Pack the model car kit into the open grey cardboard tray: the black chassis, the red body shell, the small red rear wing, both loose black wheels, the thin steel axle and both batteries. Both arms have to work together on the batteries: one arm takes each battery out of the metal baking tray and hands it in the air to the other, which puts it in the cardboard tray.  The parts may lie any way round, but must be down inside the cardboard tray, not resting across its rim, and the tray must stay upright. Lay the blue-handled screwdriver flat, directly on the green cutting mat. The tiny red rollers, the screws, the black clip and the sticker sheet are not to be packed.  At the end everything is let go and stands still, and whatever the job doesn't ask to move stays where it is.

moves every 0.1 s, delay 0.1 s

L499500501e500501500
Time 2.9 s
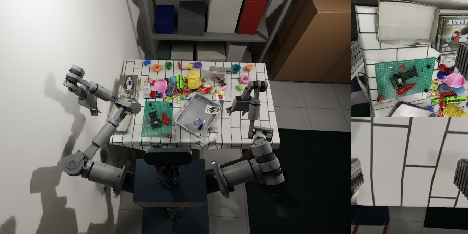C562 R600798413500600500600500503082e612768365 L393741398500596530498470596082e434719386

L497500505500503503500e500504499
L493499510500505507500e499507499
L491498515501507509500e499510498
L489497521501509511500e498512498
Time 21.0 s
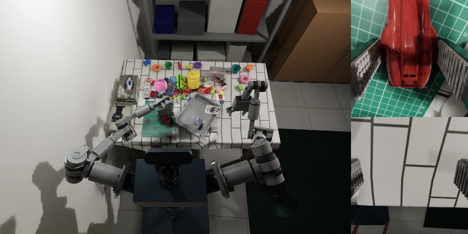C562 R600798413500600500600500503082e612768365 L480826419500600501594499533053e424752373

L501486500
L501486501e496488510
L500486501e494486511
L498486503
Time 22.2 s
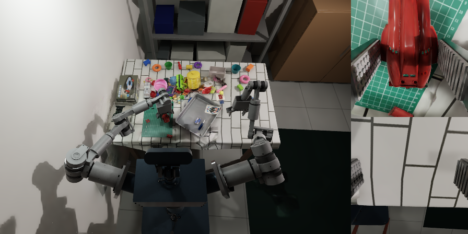C562 R600798413500600500600500503082e612768365 L480818419500600501594499533053e421747378

hold
L499499501e501500500
L496496503500498500490e498504498
L490492505501495499490e494509496
L483488508502492497490e488516494
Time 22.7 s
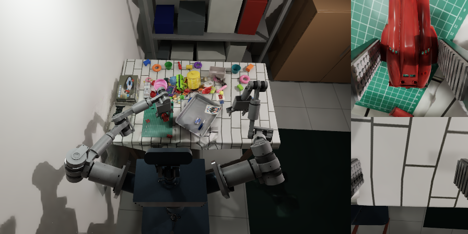C562 R600798413500600500600500503082e612768365 L478816420500600502594499535053e420748377

L474486511502489496490e485520491
L463485513503485496490e484522489
L450486514503480497490e483524486
L438489512501476497490e484525485
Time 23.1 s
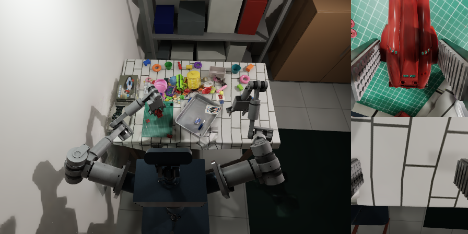C562 R600798413500600500600500503082e612768365 L464810426504600507585493553053e414757373

L428492507500472497490e484525483
L419497499499469498490e484524481
L416503489498468499490e484523480
L419507479496469499490e486521481
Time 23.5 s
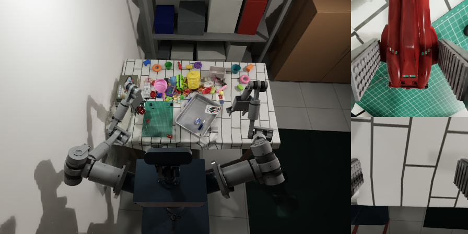C562 R600798413500600500600500503082e612768365 L431806427502600509553491584053e408767366

L428509472495471500490e488517483
L442509471495475500490e491514485
L457508475496482500490e493510489
L476505484497489500490e496506493
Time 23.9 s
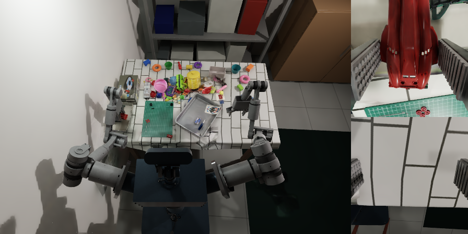C562 R600798413500600500600500503082e612768365 L401810415500600502515498599053e403774359

L492502494499496499490e499502498
L499500500
hold
hold
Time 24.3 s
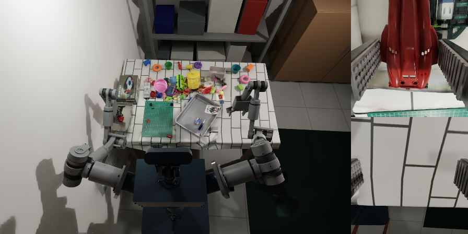C562 R600798413500600500600500503082e612768365 L397811412500600501508499600053e402775357

hold
L500505497
L500510493
L499511491
L499511492
L499512492e487508488
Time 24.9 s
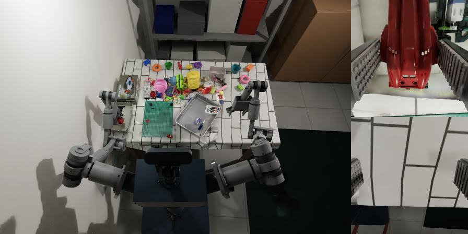C562 R600798413500600500600500503082e612768365 L397814410500600501508499600053e401778354

L499512491e484508488
L496512491
L498511492
L500507495
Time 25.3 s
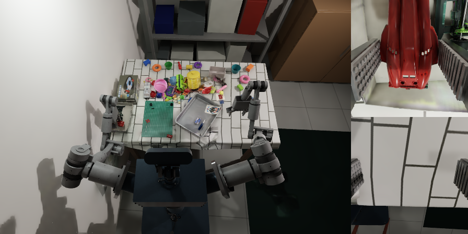C562 R600798413500600500600500503082e612768365 L396819407500600501508499600053e398781349

L500509498
L500512499e486503493
L500510499e484502495
L497506499
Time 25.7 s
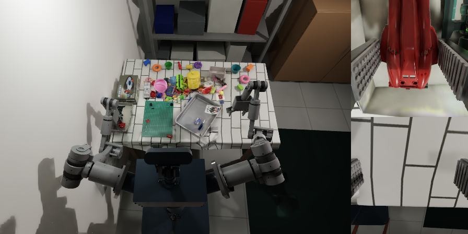C562 R600798413500600500600500503082e612768365 L397823406501600501509499600053e395782346

L499502500500500501514
L500501500500500501506
hold
hold
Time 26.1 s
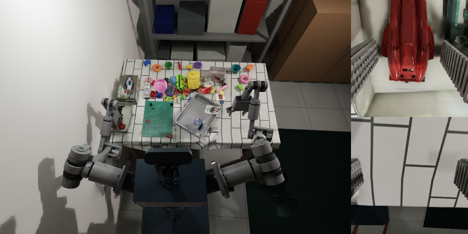C562 R600798413500600500600500503082e612768365 L396824406500600501509499600060e394782345

hold
hold
L500494500
L500488501
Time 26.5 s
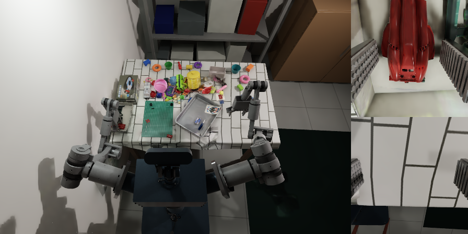C562 R600798413500600500600500503082e612768365 L396824405500600501509499600059e394782346

L501486502e491495509
L500486502e489494509
L498490502
L500491506500500500493
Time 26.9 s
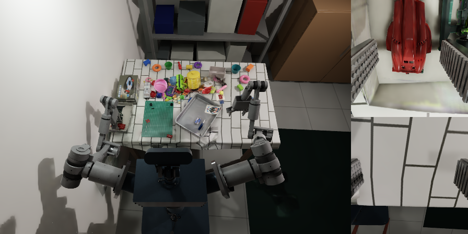C562 R600798413500600500600500503082e612768365 L396819406500600501509499600059e392780349

L501490509500500500493
L501489510501500500486
L501489510500500500489
L501489510500500500492e493491512
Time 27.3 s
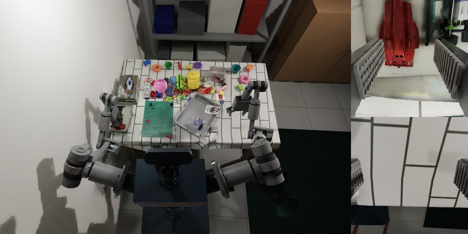C562 R600798413500600500600500503082e612768365 L397815409499600501509499600044e392778353

L501489510e492491511
L499493506
L500497503
hold
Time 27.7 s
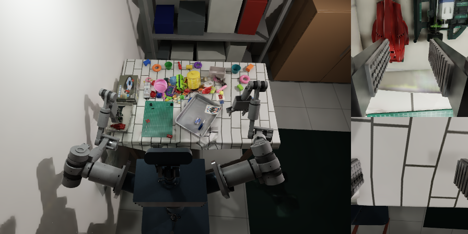C562 R600798413500600500600500503082e612768365 L397811412500600501509499600039e390775357

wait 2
L506500501500501499500e501499501
L522499505501502499500e506498503
L541499508502504499500e512496506
L560499507502506499500e518494508
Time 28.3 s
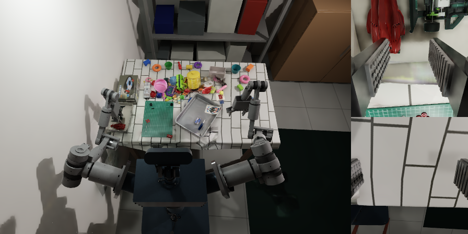C562 R600798413500600500600500503082e612768365 L403811414501600502510498599039e392774358

L574499503502506499500e523492510
L584499496502507499500e527491510
L589501487501507499500e529489510
L589503478500507499500e530488509
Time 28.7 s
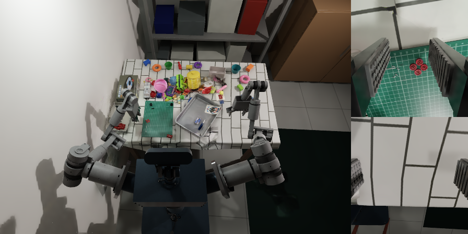C562 R600798413500600500600500503082e612768365 L437811414504600505518495598039e402771362

L583505469500507500500e531488508
L574508462499505501500e530488506
L562510460499504502500e529488505
L549510461499503503500e526488503
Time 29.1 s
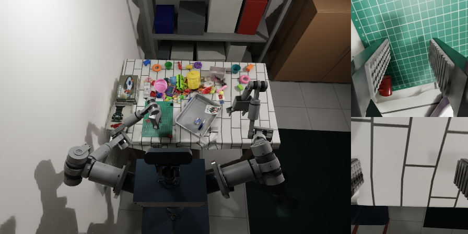C562 R600798413500600500600500503082e612768365 L472814400504600503525496597039e414766365

L536509466499502503500e522490502
L524507475499501503500e516492501
L513505485e509495501
L505502495e503499500
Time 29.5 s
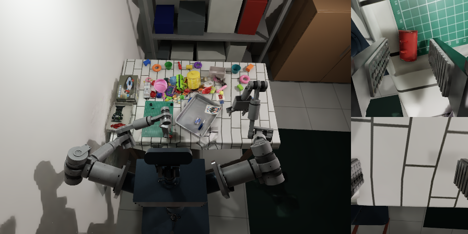C562 R600798413500600500600500503082e612768365 L487818387501600500527499596039e422762366

hold
hold
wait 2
L500504502
L501509504
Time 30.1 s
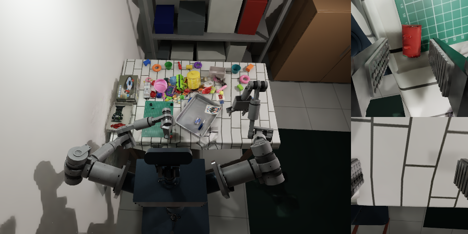C562 R600798413500600500600500503082e612768365 L488818386500600501527499596039e423762366

L500512503
L500512500
L500511499
L499507500
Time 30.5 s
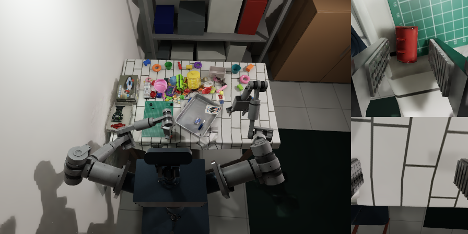C562 R600798413500600500600500503082e612768365 L488823387500600501527499596039e422763365

L499505500
L500505500
L500503500500500500495
L500500500500499500495e497497504
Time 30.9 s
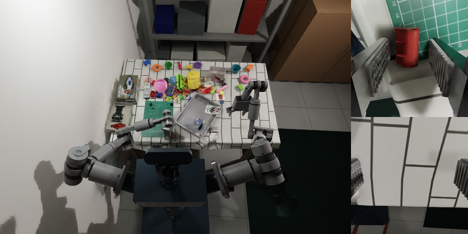C562 R600798413500600500600500503082e612768365 L488825387500600501527499596038e422764364

L500500500500500500491e497497504
L499500502501500500491
L500500499500499500491
L500500499500500500491
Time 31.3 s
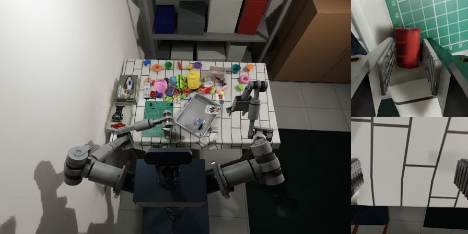C562 R600798413500600500600500503082e612768365 L488826387500600501527499596025e422763365

L500500500500500500491
L500500500500500500491
L500500500500500500495
L500500500500500500495
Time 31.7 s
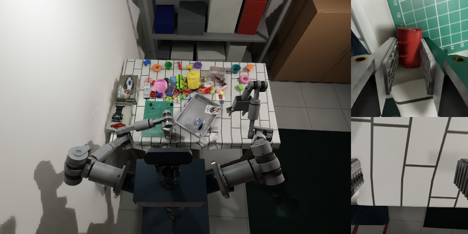C562 R600798413500600500600500503082e612768365 L488826387500600501527499596022e422763365

L500494500500500500495
L500488500500500500506
L500486500
L501486500
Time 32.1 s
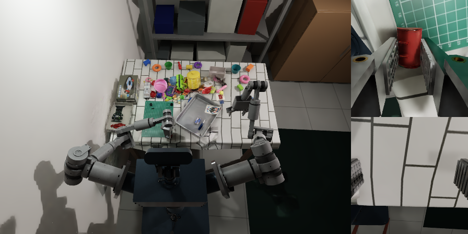C562 R600798413500600500600500503082e612768365 L488823387500600501527499596022e422762366

L501486501
L500486501
L501492500
hold
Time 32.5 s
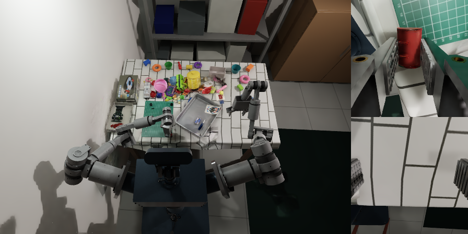C562 R600798413500600500600500503082e612768365 L488817387500600501527499596022e423760367

hold
hold
L498499503e498501500
L492496513501500499500e495503500
L483492524502500498500e489506499
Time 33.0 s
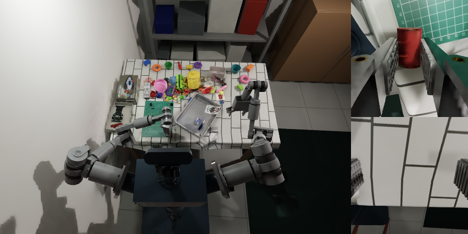C562 R600798413500600500600500503082e612768365 L487816388501600501527498596022e422760367

L472489533502499497500e485508498
L461488540502498497500e481510497
L449489542502497498500e479511496
L437491541502496498500e477512495
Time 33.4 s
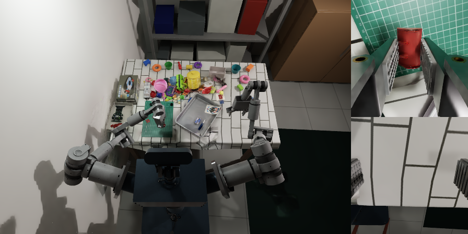C562 R600798413500600500600500503082e612768365 L472811404504600505526494596022e416764366

L426495535501494499500e475513493
L419498527499493501500e476512493
L418501518498493501500e478511493
L421504508497493501500e479511491
